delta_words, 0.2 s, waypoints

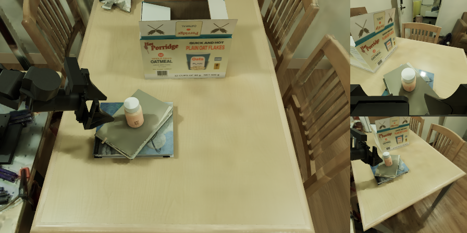R -189 667 491, 84 41 36, 38 3 -92, 74. Camera 825, 0 82 57, 100 0 0

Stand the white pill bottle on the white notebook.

R right 1 up 8 tipright 1
